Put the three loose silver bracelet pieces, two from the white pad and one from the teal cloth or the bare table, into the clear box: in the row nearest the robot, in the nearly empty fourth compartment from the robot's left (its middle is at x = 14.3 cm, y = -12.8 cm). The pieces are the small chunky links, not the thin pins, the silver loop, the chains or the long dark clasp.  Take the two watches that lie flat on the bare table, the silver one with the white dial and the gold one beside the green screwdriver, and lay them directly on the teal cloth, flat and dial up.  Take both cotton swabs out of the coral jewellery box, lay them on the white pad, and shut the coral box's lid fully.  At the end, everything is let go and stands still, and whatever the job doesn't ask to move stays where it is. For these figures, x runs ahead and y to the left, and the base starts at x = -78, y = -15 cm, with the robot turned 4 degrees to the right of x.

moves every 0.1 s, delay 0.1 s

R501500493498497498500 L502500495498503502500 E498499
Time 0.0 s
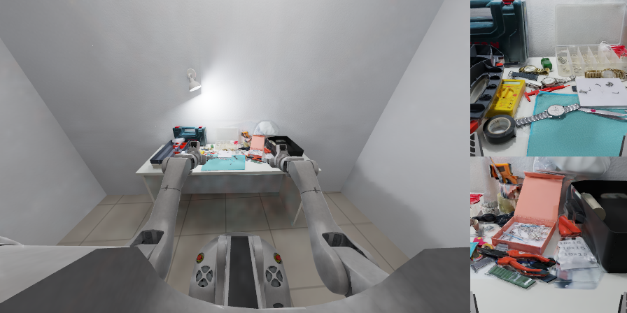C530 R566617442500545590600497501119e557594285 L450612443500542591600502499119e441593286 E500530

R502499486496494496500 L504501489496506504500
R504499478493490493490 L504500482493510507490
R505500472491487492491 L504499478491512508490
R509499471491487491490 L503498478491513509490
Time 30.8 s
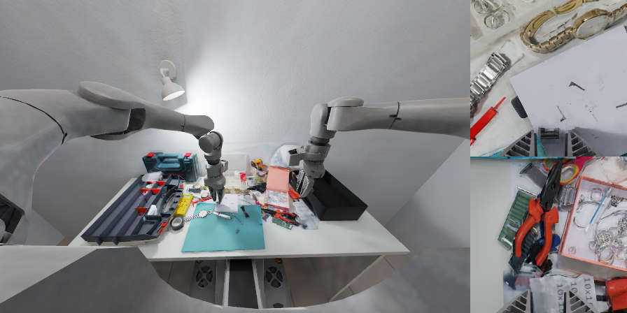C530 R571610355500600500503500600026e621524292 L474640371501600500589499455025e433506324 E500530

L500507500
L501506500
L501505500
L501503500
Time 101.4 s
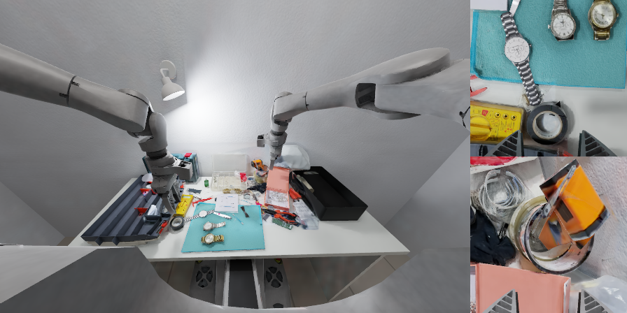C530 R553612414509595530525469592051e585514321 L437615342501600499503499400048e398475289 E500530

R502522508
R502522509
R499514500
R497505490
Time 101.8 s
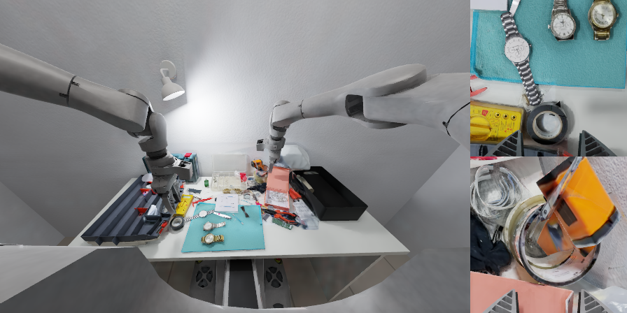C530 R553620416509595530525469592051e583518322 L437615342501600499503499400048e398475289 E500530

R495492478
R492482468
R491483461496501502500
R492487459494500503500
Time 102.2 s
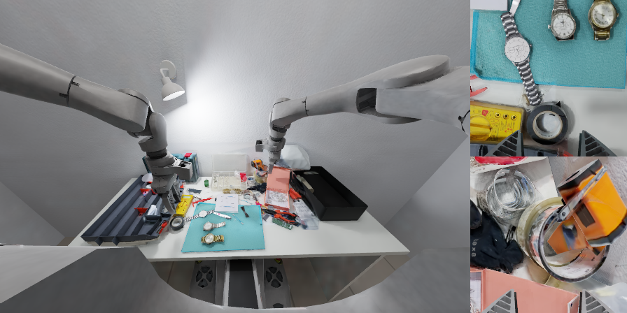C530 R551615410509594532524467591053e587515320 L437615342501600500503499400048e398475289 E500530

R495494470495501502500
R496497467493501502500
R496494466492500502500
R498493478494501502500
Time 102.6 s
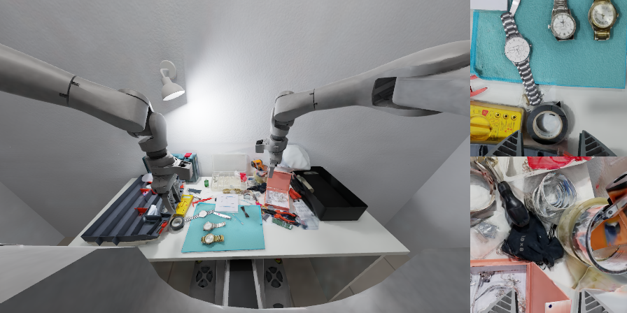C530 R548613396506597523525476594052e591511318 L437615342501600500503500400048e398475289 E500530

R499497477494501502500
R497500468492501502500
R499499476494501501500
R499503477493500502500
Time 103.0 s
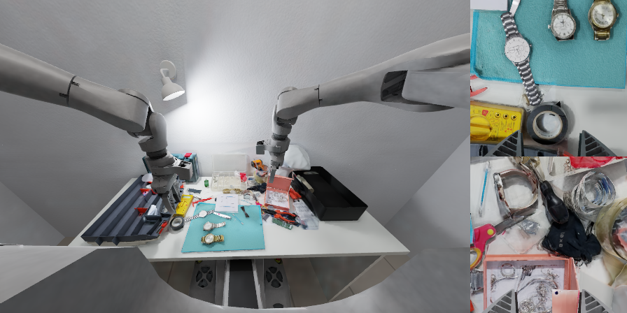C530 R546613385503599514526486596052e593509317 L437615342501600500503500400048e398475289 E500530

R498509469491500503500
R498506478494500502500
R497511480493500502500e499498500
R495518474490500503500e497502502
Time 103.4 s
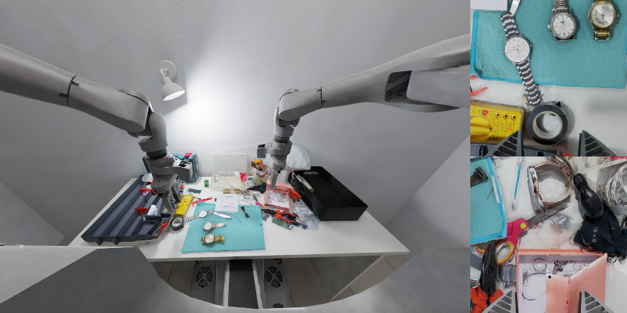C530 R546617375501600504526496597052e594509317 L437615342501600500503500400048e398475289 E500530

R494511484494500502500
R495515486493500502500
R495521485492500502500
R496521487493500502500
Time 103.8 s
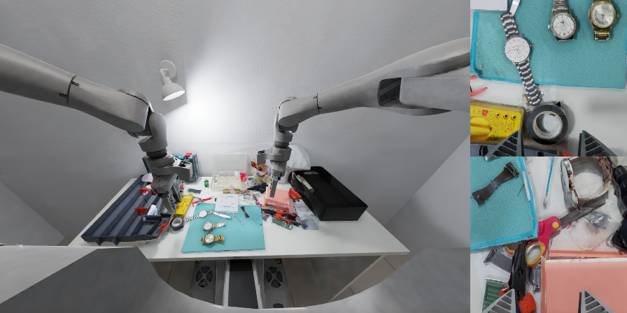C530 R544623368497600492526508596052e593511317 L437615342501600500503500400048e398475289 E500530

R497518490494500502500
R498516494495500502500
R498513496496500501500
R499511496497500501500
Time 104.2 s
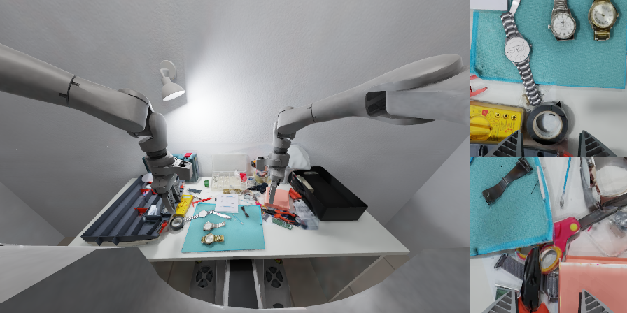C530 R543630365495599484526516595052e591515319 L437615342501600500503500400048e398475289 E500530

R499508497497500501500
R500507498
R499507499
R500507498
